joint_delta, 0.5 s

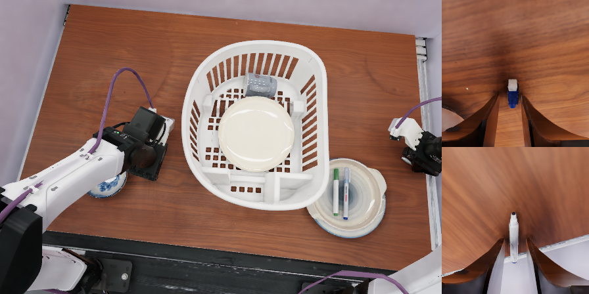R joints -28 127 94 -58 -9 -92, 364 -508 15, 6 15 -99, 90 -44 -1, 28. L joints -20 100 54 -36 -2 -8, 260 207 14, 13 -2 -99, -21 -98 0, 28. Camera 144 3 778, 26 3 -96, 11 -99 0

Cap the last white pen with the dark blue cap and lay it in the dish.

R499501495506500502501 L498533541504497503501
